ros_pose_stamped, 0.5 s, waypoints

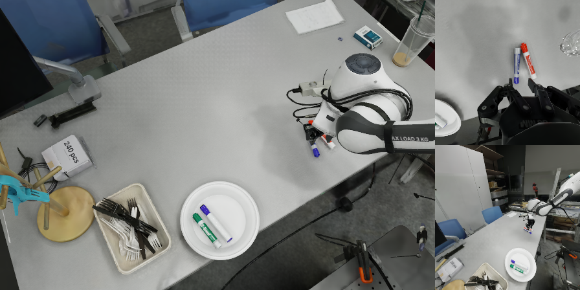R 515 -241 65, 0 -2 -100, -38 -92 2, 48. Camera 277 276 934, 40 -24 -89, -53 -85 0
pose: {position: {x: 0.5146, y: -0.2406, z: 0.0655}, orientation: {x: 0.981, y: -0.195, z: 0.003, w: 0.009}}
gripper: {position: 0.0481}

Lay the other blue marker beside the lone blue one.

pose: {position: {x: 0.5216, y: -0.2422, z: 0.0621}, orientation: {x: 0.982, y: -0.187, z: 0.000, w: 0.000}}
gripper: {position: 0.0477}
